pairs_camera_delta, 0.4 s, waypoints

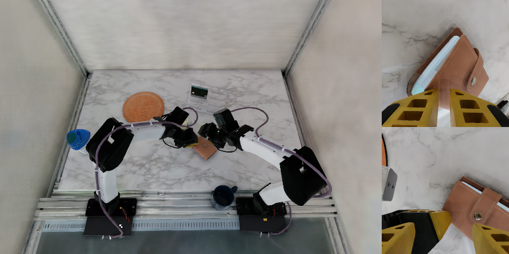R 67 42 975, -48 7 87, 75 56 37, 51. L 20 77 1021, 61 38 69, 79 -38 -49, 8. Camera 954, 1 -51 -86

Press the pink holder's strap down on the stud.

R: position x=+11 y=+6 z=-15 rotation rx=+3.2 ry=+0.4 rz=-38.9 grip=+24 | L: position x=-93 y=-73 z=-61 rotation rx=+12.4 ry=+6.9 rz=+11.6 grip=+61
